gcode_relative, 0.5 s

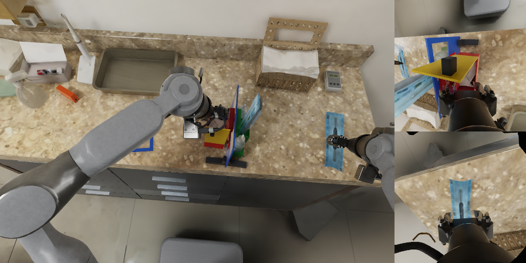R 556 -453 28, 49 -10 -87, 19 98 -1, 70. L 567 -12 113, 31 -32 -90, 5 95 -32, 56. Camera 176 24 821, 43 3 -90, 8 -100 0

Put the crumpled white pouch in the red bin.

T1 G91 G1 X5.4 Y-0.5 Z-10.1 A0.0 B0.0 C0.0 S69.8
T2 G91 G1 X0.0 Y0.0 Z-0.1 A0.0 B0.0 C0.0 S55.5
